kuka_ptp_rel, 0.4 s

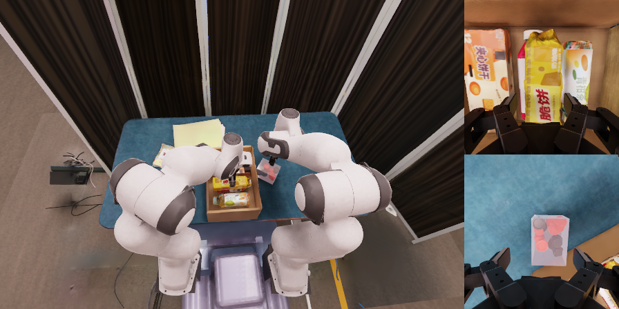R joints -1 -7 7 -146 1 139 79, 445 -203 177, 0 0 -100, -88 48 0, 85. L joints -8 -7 -27 -153 -6 146 10, 344 17 137, 0 -1 -100, -100 -9 0, 64. Camera -196 33 1198, 54 -1 -84, 1 -100 2

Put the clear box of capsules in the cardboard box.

R: PTP_REL {A1 0.92, A2 5.96, A3 1.26, A4 -2.32, A5 -1.24, A6 8.23, A7 3.19}
L: PTP_REL {A1 2.19, A2 -7.99, A3 12.15, A4 0.55, A5 -7.46, A6 -8.43, A7 22.53}
L: GRIP(38.4)
